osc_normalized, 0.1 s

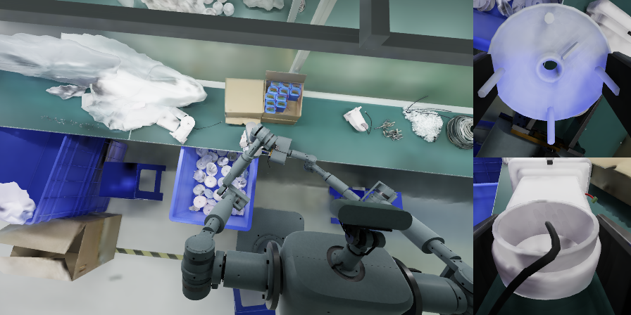R 508 194 440, 23 95 -22, 97 -24 0, 56. L 457 245 547, 0 0 -100, 96 29 0, 71. Camera 220 294 1560, 17 2 -99, 11 -99 0

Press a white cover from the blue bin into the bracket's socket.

[0.000, 0.000, 0.000, 0.000, 0.000, 0.000, 0.63, 0.022, -0.019, 0.020, 0.000, 0.004, -0.017, -0.37]
